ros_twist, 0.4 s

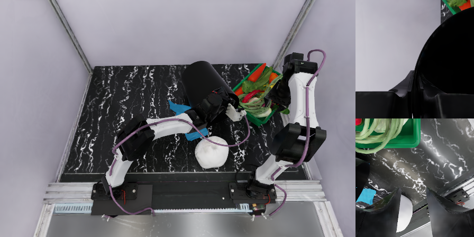R 301 -385 220, 19 -17 -97, -69 -73 -1, 39. L 392 -186 228, 74 -65 -17, -19 3 -98, 6. Camera -183 8 936, 52 1 -86, 0 -100 -2

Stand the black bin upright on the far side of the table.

right_twist: {linear: {x: 0.000, y: 0.000, z: 0.000}, angular: {x: 0.00, y: 0.00, z: 0.00}}
right_gripper: {position: 0.039}
left_twist: {linear: {x: 0.071, y: 0.045, z: 0.082}, angular: {x: -0.18, y: 0.26, z: 0.03}}
left_gripper: {position: 0.000}
